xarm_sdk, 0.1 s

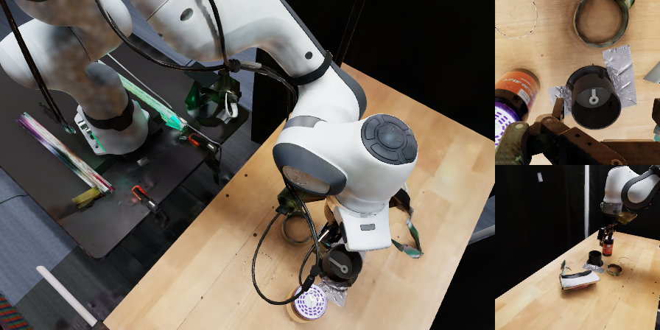R 610 107 156, 7 0 -100, 1 100 0, 87. Camera 593 -157 807, -31 36 -88, 75 66 1
arm.set_servo_cartesian([609.7, 107.4, 156.2, -179.9, 4.0, 179.6])
arm.set_gripper_position(848)

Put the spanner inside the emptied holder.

arm.set_servo_cartesian([611.6, 107.8, 154.3, -180.0, 4.0, 179.6])
arm.set_gripper_position(846)
